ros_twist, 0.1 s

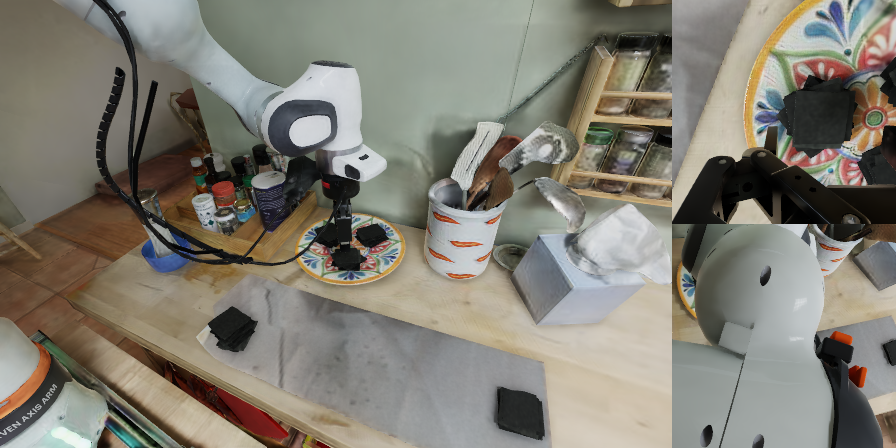R 512 -247 83, -3 0 -100, 85 53 -2, 77. Camera 34 -536 524, 68 44 -58, 49 -87 -7

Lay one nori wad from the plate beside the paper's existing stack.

twist: {linear: {x: -0.003, y: -0.011, z: -0.052}, angular: {x: 0.00, y: 0.00, z: 0.00}}
gripper: {position: 0.077}
